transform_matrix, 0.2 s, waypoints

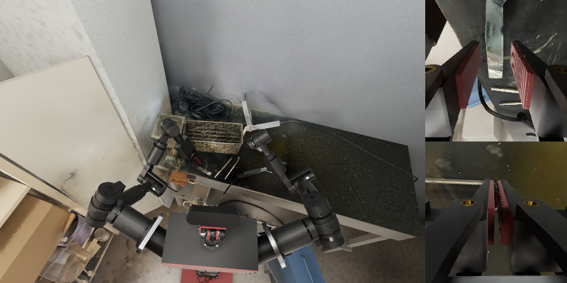R 588 -284 46, 48 -32 -81, -53 -85 2, 4. L 416 113 47, -18 -41 -89, 91 -40 0, 29. Camera -187 6 1314, 52 2 -85, 7 -100 2
right matrix: 0.696 -0.529 0.485 0.588 -0.422 -0.848 -0.320 -0.284 0.581 0.018 -0.814 0.046; gripper: 0.004
left matrix: 0.361 0.915 -0.180 0.416 0.817 -0.404 -0.411 0.113 -0.449 0.001 -0.894 0.047; gripper: 0.029

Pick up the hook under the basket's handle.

right matrix: 0.783 -0.426 0.454 0.579 -0.332 -0.903 -0.274 -0.278 0.526 0.064 -0.848 0.050; gripper: 0.001
left matrix: 0.366 0.913 -0.178 0.416 0.815 -0.407 -0.412 0.113 -0.449 0.006 -0.894 0.047; gripper: 0.032
